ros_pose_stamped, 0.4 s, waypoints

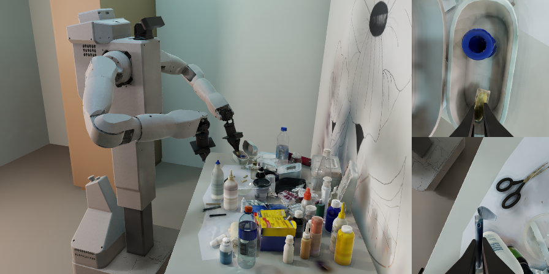R 437 -106 178, -8 32 -94, 79 60 13, 6. L 471 343 57, 35 -6 -94, -70 -68 -22, 9. Camera 1026 -1645 886, -33 88 -34, 94 35 0
right_pose: {position: {x: 0.4371, y: -0.1056, z: 0.1782}, orientation: {x: -0.430, y: -0.887, z: -0.128, w: 0.109}}
right_gripper: {position: 0.0063}
left_pose: {position: {x: 0.4714, y: 0.3429, z: 0.0574}, orientation: {x: -0.901, y: 0.395, z: -0.172, w: 0.044}}
left_gripper: {position: 0.0091}

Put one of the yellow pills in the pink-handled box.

right_pose: {position: {x: 0.4360, y: -0.1034, z: 0.1811}, orientation: {x: -0.427, y: -0.888, z: -0.128, w: 0.113}}
right_gripper: {position: 0.0000}
left_pose: {position: {x: 0.4883, y: 0.3411, z: 0.0742}, orientation: {x: -0.896, y: 0.397, z: -0.195, w: 0.049}}
left_gripper: {position: 0.0000}
